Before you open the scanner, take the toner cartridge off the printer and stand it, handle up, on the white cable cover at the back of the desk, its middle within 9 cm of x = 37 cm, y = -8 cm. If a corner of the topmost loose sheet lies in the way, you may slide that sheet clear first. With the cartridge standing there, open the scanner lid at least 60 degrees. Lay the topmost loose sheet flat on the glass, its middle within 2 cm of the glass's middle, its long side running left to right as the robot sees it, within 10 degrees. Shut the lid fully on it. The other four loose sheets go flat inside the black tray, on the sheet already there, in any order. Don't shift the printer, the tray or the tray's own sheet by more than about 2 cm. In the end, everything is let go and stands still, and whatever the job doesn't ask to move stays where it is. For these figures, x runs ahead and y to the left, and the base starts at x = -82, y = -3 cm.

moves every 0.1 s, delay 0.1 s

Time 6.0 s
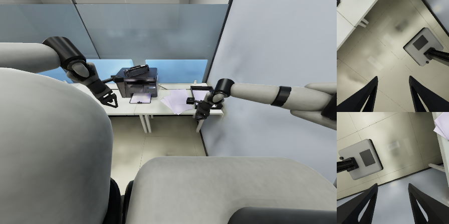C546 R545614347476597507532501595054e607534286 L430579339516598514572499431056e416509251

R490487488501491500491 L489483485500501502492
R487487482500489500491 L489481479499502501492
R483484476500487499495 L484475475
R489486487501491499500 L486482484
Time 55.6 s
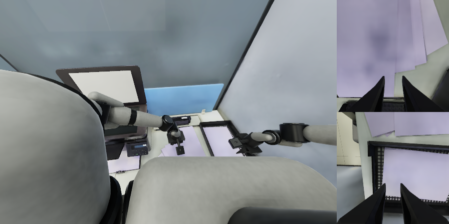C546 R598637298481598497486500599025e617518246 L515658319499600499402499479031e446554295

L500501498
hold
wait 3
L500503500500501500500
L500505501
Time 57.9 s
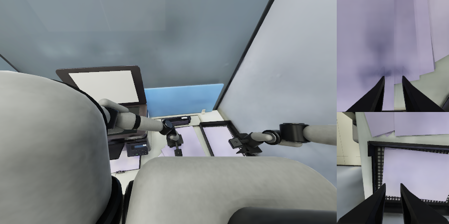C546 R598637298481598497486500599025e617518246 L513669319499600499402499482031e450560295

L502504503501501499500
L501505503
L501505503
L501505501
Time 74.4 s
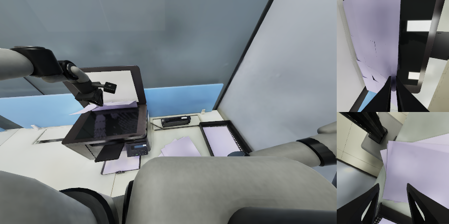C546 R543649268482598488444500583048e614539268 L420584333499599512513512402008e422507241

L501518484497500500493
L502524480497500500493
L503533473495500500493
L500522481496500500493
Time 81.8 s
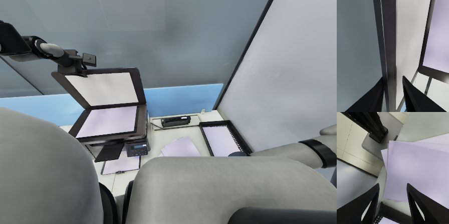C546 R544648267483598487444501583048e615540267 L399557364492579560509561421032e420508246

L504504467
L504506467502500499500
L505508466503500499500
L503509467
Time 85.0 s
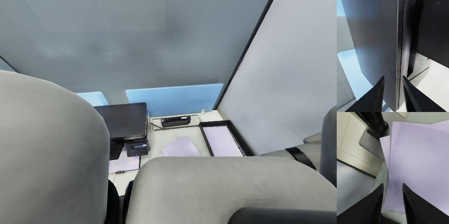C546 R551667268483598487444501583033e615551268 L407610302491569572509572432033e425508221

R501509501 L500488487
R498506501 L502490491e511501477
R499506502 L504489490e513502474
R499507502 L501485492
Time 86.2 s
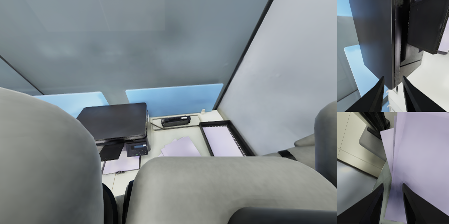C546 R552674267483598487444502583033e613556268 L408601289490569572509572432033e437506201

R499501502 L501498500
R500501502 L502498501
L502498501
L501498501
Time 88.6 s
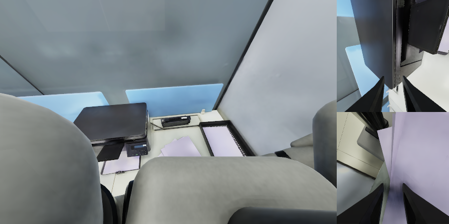C546 R551676268482598488443500582033e613558269 L408600289491569572509573432033e438507199

R502498498499501500466
R503499498499501499466
R501487501500501499481
R499476504500500500491
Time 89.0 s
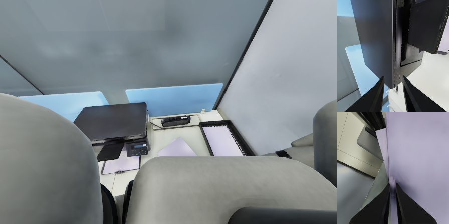C546 R551675268482598488444500583010e613556269 L408600289491569572509573432033e438507199

R494468512500500499491
R492467518500500498491
R487465522
R487465524
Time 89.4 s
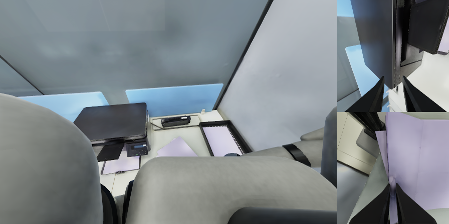C546 R547663273481598488443499582010e614550269 L408600289491569572509573432033e438507199

R495479515
R500492507
R504500497
R504501496
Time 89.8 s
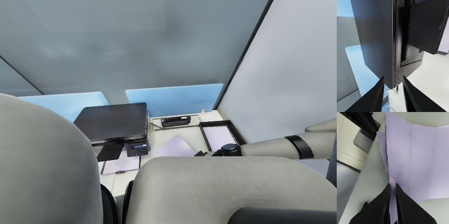C546 R544655280481598490443497582010e614545270 L408600289491569572509573432033e438507199

R504501496
R502500497
R501500498
hold
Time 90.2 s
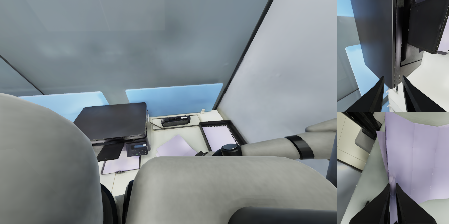C546 R544656279482598489443499582010e614545270 L408600289491569572509573432033e438507199

hold
hold
R506511492
R511522484
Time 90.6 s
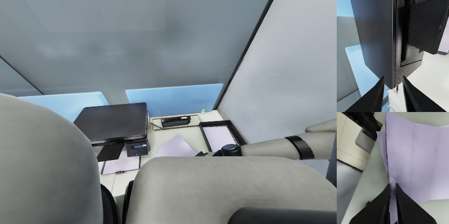C546 R545656278482598489444499583010e614546270 L408600289491569572509573432033e438507199

R513528480
R509528484
R507528485
R502518490
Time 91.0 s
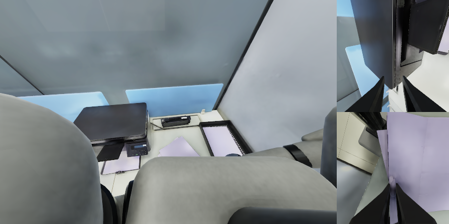C546 R552667271484598488445502584010e614551268 L408600289491569572509573432033e438507199

R497511496
R495510501501499503491
R497513503
R497513503
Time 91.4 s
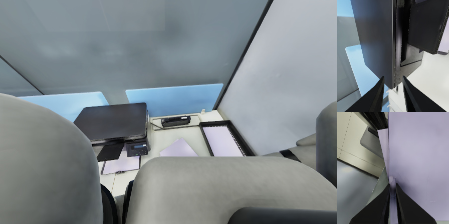C546 R553673267484598486445503583009e614555268 L408600289491569572509573432033e438507199

R494507504502499502515
R494501504502499502515
R494499504502499502513
R495499505
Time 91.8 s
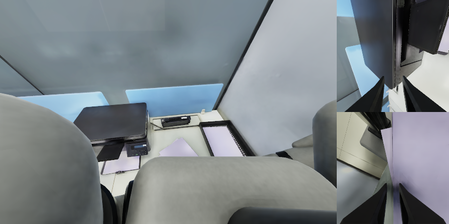C546 R553676266484598486445503583022e613557269 L408600289491569572509573432033e438507199

R495499505
R495499505
R497499504
R498499503501500501477
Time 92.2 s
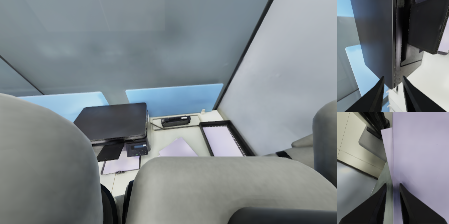C546 R552676267483598487444502583023e613557269 L408600289491569572509573432033e438507199

R499500502500500500477
R500500501500500500490
R501500500500500500491
R501500500500500500491
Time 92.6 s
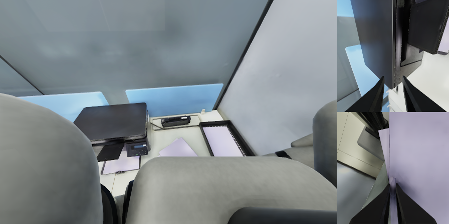C546 R552676268482598487444501583010e613557269 L408600289491569572509573432033e438507199

R501500500500500500491
R500488502
R499477503
R492467512
R490465517
R487464523
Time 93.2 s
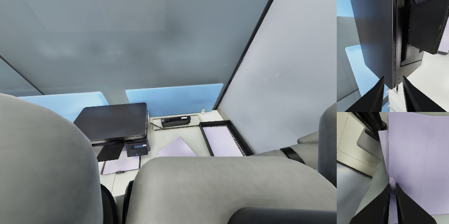C546 R549667271481597488443499582010e614552269 L408600289491569572509573432033e438507199

R486464523
R492478515
R499491506
R503499496
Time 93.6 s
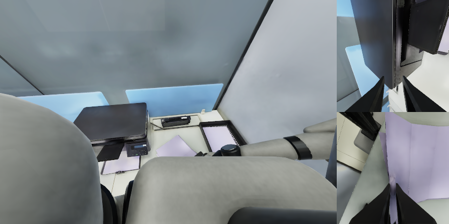C546 R543656280481598490443497582009e614546270 L408600289491569572509573432033e438507199

R503500495
R503500496
R503499496
R502499497
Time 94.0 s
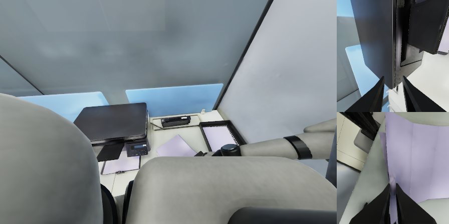C546 R544656280481598489443498582009e614546270 L408600289491569572509573432033e438507199

R501500498
hold
hold
hold
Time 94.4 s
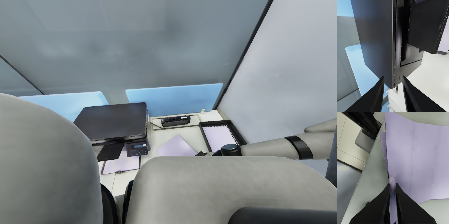C546 R545656279482598489444499583009e614545270 L408600289491569572509573432033e438507199

R491482512
R482465525
R474453536
R478454539
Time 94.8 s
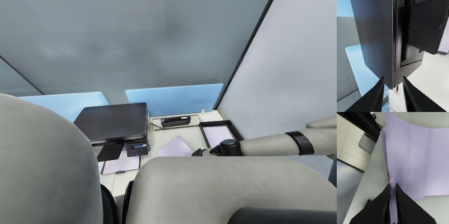C546 R541649283483597486444502583009e614542271 L408600289491569572509573432033e438507199

R478455531
R477453530
R478451529
R479451527e489475511
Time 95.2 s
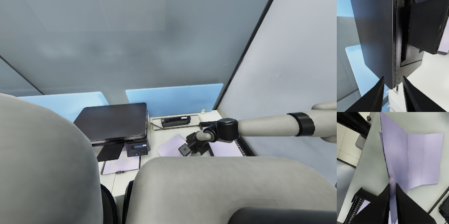C546 R533631296483598487445501583009e612535274 L408600289491569572509573432033e438507199

R482451527e489472510
R484450531
R500454536502503500492
R515460535501506500492
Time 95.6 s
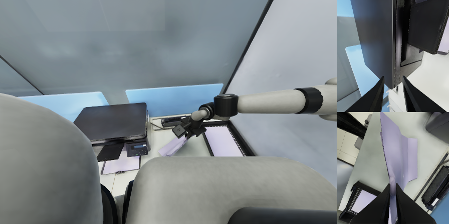C546 R527611307482597487445501583009e609526276 L408600289491569572510573432033e438507199

R527464537501508499492
R530465539501509499492
R530465538501509500492e502480486
R530465537501508500492e501482488
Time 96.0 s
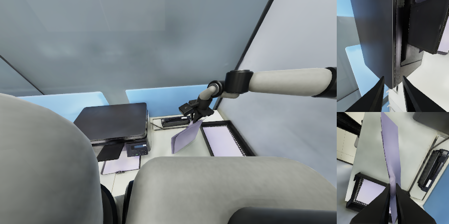C546 R536597321481598489455502589009e610519272 L408600289491569572509573432033e438507199

R529463538501508500492
R528463538502508500492
R517479522501505500492
R506492507
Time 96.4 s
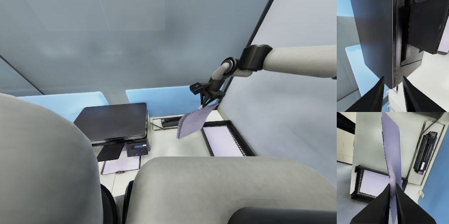C546 R547584335481598492466501594009e610515269 L408600289491569572510573432033e438507199

R498498499
R498498499
R498499499
R497499499
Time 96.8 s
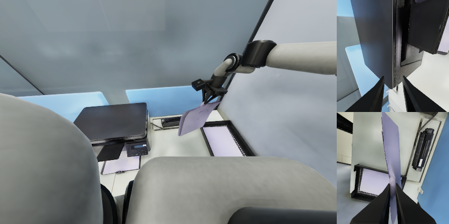C546 R549582336480598493467501595009e611514269 L408600289491569572510573432033e438507199

R498499500
hold
hold
hold
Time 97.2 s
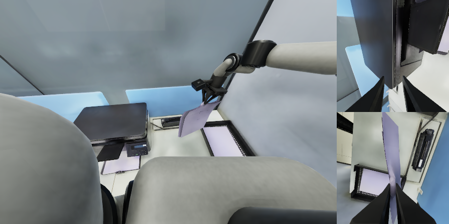C546 R548582336480598493467501594009e611514269 L408600289491569572510573432033e438507199

hold
hold
hold
hold
hold
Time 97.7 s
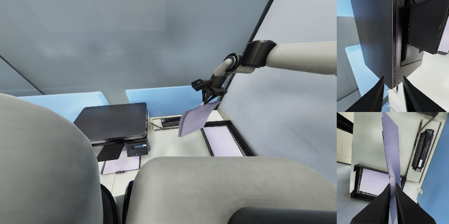C546 R548582336480598492467500594009e611514268 L408600289491569572510573432033e438507199

hold
R514499505501501501492
R528499511502503501492
R539499516503506500492
R541498517503507500492
R539498516504506500492
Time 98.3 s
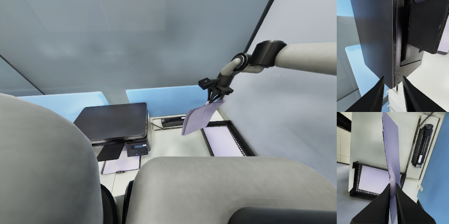C546 R557582339478597494469499595009e612514265 L408600289491569572510573432033e438507199

R539499517504506500492
R540499517504506500492
R539498518504506501492
R539498518504506501492
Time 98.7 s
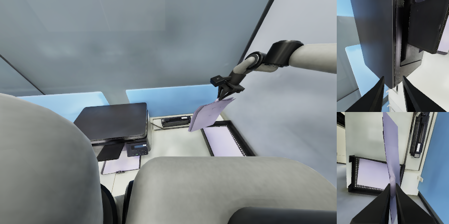C546 R571582344478597499474495596009e614514261 L408600289491569572510573432033e438507199

R539499517504506500492
R538499516504506500492
R538498517505506500492
R539499518505506500492
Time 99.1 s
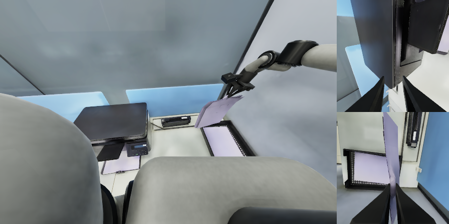C546 R585581350477597504480491598009e616515260 L408600289491569572510573432033e438507199

R539500517504506500492
R538500516504506501492
R532511517504505501492
R526521519505504500492
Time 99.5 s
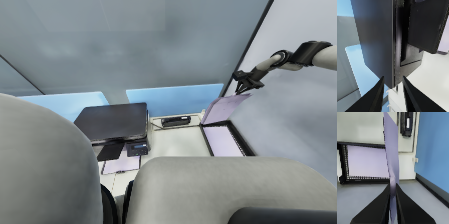C546 R599581356476597510487486598009e616517261 L408600289491569572510573432033e438507199

R521527517504503500492
R508530514503501501492
R502533513504501500492
R500536512504501500492e503521510
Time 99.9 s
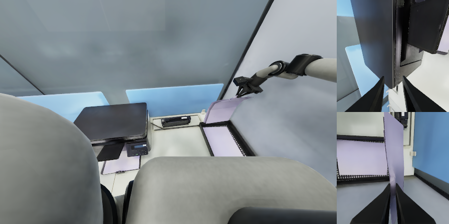C546 R606592361476596515490482598009e617522265 L408600289491569572510573432033e438507199

R502530494e506512496
R504524476
R506514474
R511509476
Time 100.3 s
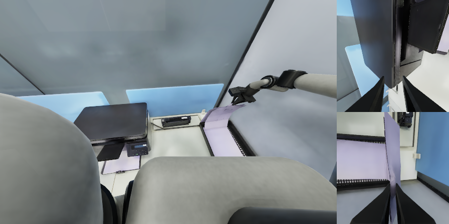C546 R605604357476596516489481598008e619526263 L408600289491569572510573432033e438507199

R508511472
R505512472
R506512474498501500492
R505515472497501500492
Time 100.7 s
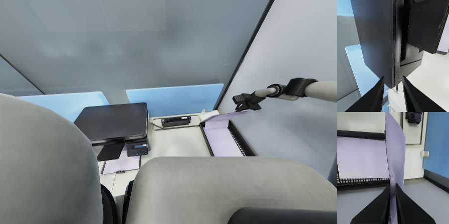C546 R608608346477596517490481598008e620522256 L408600289491569572510573432033e438507199

R505518470496501500492
R506521469496501499492
R506521472497500499492
R505522472497500499492
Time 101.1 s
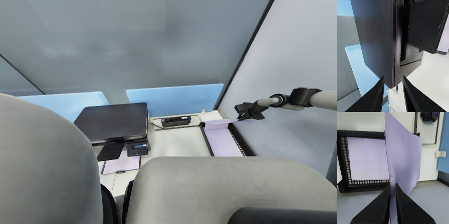C546 R609615334477597511491487599008e620521252 L408600289491569572510573432033e438507199

R505523472
R504524473499501499492
R505525473498500499492
R505526475
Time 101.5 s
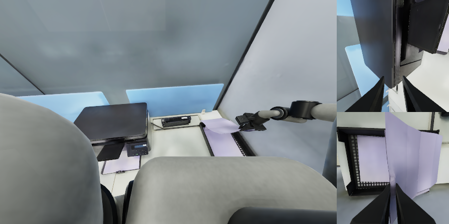C546 R610625323477597507491491599008e620521249 L408600289491569572510573432033e438507199

R504527475499500500492
R504527474498501500492
R505527476498501499492
R506528478498500499492
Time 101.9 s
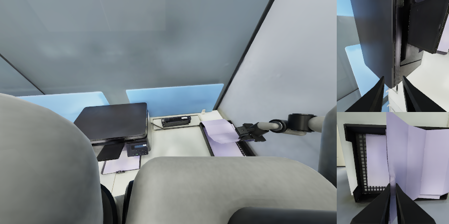C546 R610636312477597503490494599008e621523249 L408600289491569572510573432033e438507199

R507530478
R506532479499501499492
R502533479
R503533481499500499492
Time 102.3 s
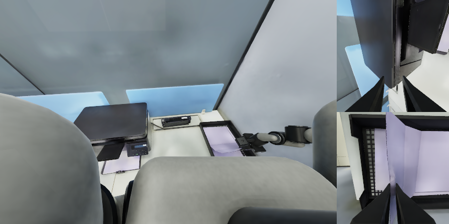C546 R612647303478597501491497600008e621527251 L408600289491569572510573432033e438507199

R504534482
R504535484499500499492
R503535484
R503530487499500500492
